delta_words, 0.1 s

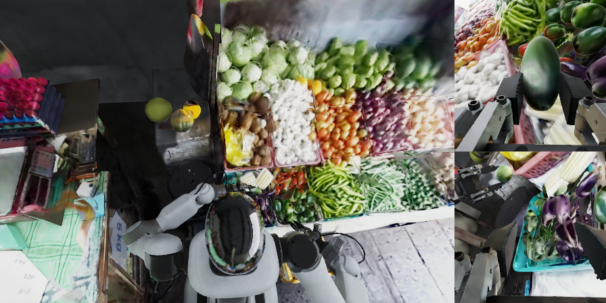R 340 1209 288, -62 32 72, 65 72 24, 57. L 152 1202 460, 89 41 21, -22 78 -59, 32. Camera 1868, 0 86 50, 100 -1 0

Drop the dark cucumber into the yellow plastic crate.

R left 49 up 13 away 54 tipaway 6 ccw 7 tipright 1 open 1 L right 9 up 1 near 4 tipaway 1 cw 1 close 32
